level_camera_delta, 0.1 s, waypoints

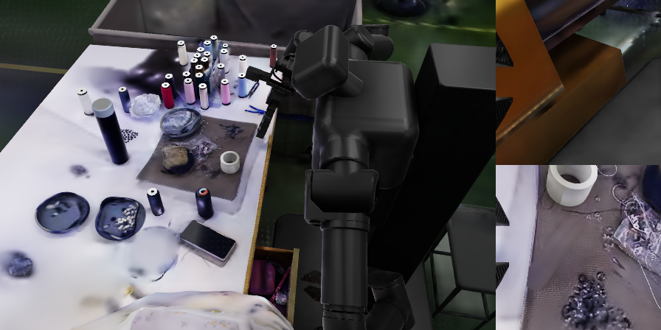R 47 1027 1023, -33 91 -24, 14 30 94, 35. L 185 1208 547, -55 67 50, 26 71 -66, 30. Camera 1325, 0 76 65, 100 0 0

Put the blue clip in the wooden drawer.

R496503568510515494508 L500500500499501499501
